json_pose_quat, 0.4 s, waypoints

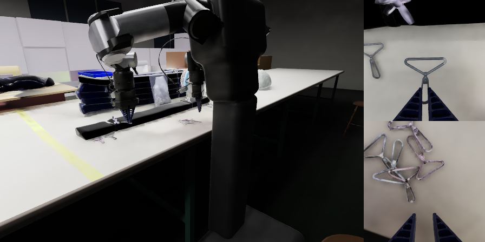R 195 -88 68, 0 0 -100, 50 -87 0, 22. L 325 287 69, 3 -2 -100, -5 -100 2, 9. Camera -503 790 372, 65 -69 -31, -73 -69 -1
{"right": {"position": [0.195, -0.088, 0.068], "rotation": [0.001, -0.967, -0.256, 0.002], "gripper": 0.022}, "left": {"position": [0.325, 0.287, 0.069], "rotation": [0.009, 1.000, -0.026, 0.013], "gripper": 0.009}}

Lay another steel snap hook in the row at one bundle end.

{"right": {"position": [0.190, -0.076, 0.068], "rotation": [-0.001, -0.946, -0.323, 0.001]}, "left": {"position": [0.335, 0.297, 0.067], "rotation": [0.011, 1.000, 0.017, 0.018], "gripper": 0.000}}
